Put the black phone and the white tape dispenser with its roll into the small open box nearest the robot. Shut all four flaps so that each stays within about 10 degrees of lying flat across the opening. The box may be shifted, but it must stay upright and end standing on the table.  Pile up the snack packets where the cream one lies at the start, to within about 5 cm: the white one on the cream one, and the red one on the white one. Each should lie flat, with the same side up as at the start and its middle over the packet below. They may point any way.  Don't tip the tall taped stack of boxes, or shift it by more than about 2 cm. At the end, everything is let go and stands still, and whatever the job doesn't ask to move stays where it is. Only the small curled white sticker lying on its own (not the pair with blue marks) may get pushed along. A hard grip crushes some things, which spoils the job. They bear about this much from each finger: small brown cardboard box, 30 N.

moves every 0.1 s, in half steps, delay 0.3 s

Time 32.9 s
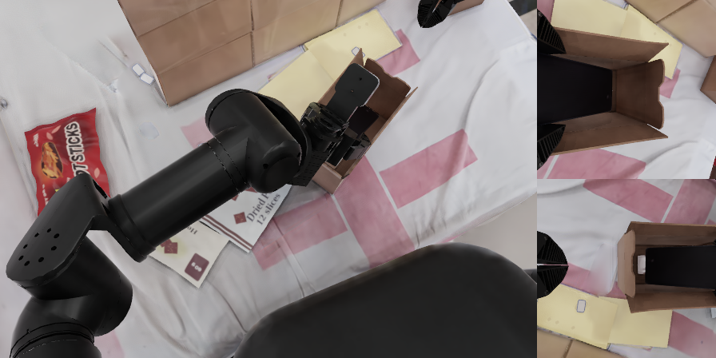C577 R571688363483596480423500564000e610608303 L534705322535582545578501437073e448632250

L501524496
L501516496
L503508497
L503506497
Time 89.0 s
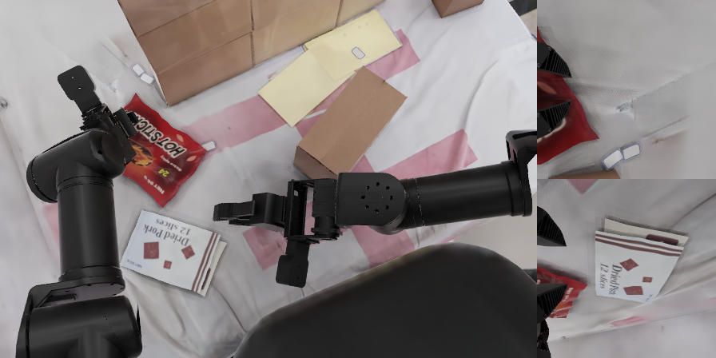C577 R473727287425565512436424511043e595649277 L417736337474586545587500550025e447645236

R440528579499534496510 L507516483
R452530565499532496505 L507518483
R471532537497522495500 L507518483
R484524520499514498500 L506520485
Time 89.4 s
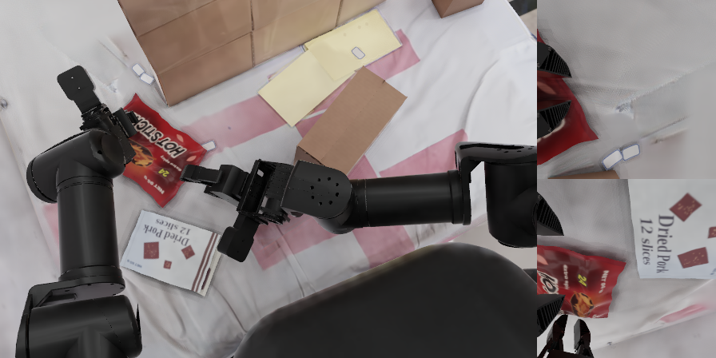C577 R459731306432566530439425527062e579655274 L417736337474586545587500550025e447645236

R497514512501506498500 L506520485
R499504502 L507518483
L507516483
L507516483
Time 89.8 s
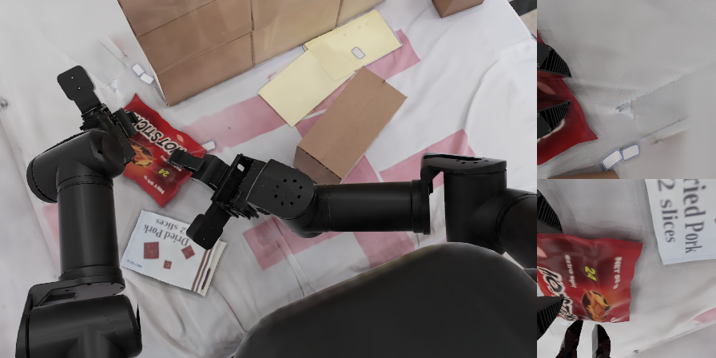C577 R455736311437568537441427535064e568656272 L417736338474586545587500550025e447645237

L507516483
L507518483
L507520483
L507520483
L505518483
L507516483
R499506498 L507516483
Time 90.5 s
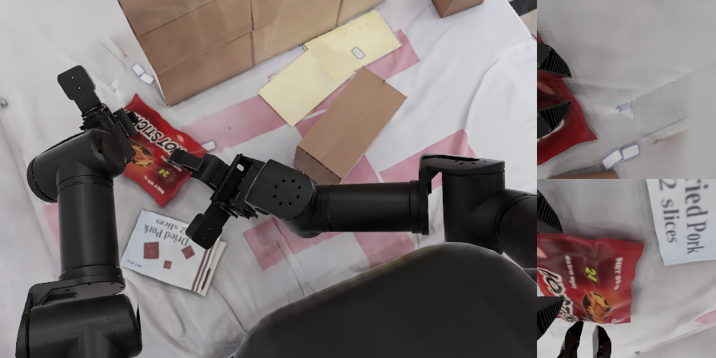C577 R455736311437568537441427535064e568656272 L417736338474586545587500550025e447645237

R499512498 L507516483
R499512498 L507518483
R501512496 L507520483
R499512496 L507520483
R499512496 L505518483
